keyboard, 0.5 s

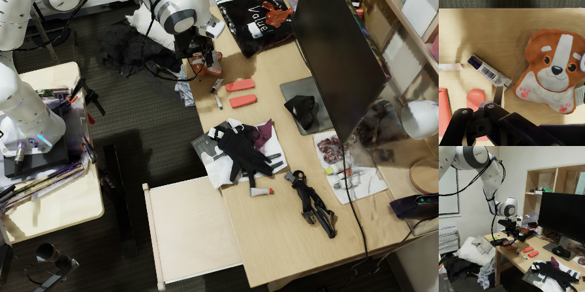R -63 1099 950, 7 100 3, -29 0 96, 87. Camera 1202, -1 89 45, 100 1 0

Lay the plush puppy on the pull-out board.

> a3 f1 w13 k1 e6 j3
